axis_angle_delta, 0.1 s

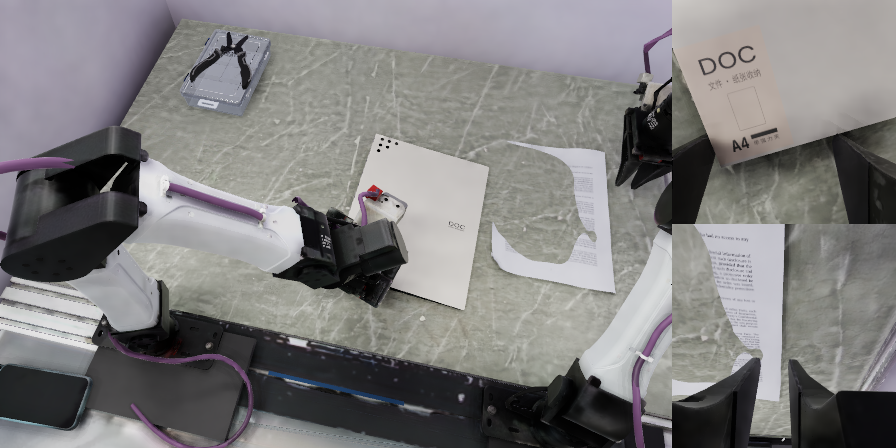R 426 -417 78, 5 1 -100, 0 -100 -1, 23. L 173 22 24, 53 -18 -83, -35 -94 -2, 88. Camera -107 -7 717, 46 10 -88, 21 -98 0

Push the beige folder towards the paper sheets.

right position: 0.0 0.0 0.0; gripper: 2.4
left position: -0.3 0.1 1.4; rotation: -0.91 -0.33 -0.26 0.4; gripper: 8.8
